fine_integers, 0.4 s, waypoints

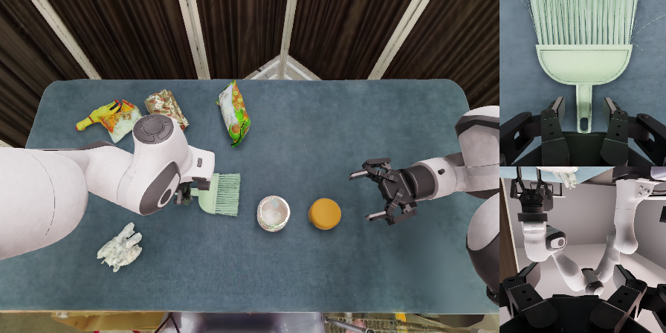R 412 -287 202, -25 96 11, -97 -26 0, 85. L 487 118 38, -1 0 -100, -100 8 1, 46. Camera 228 -46 826, 38 0 -93, -1 -100 0
41178,-28672,20182,-13079,10086,14559,8495,48744,11797,3828,21266,-23018,-21,4640

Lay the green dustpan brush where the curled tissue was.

41151,-28653,20174,-13085,10096,14555,8500,48876,11829,2151,21408,-22973,-108,4231
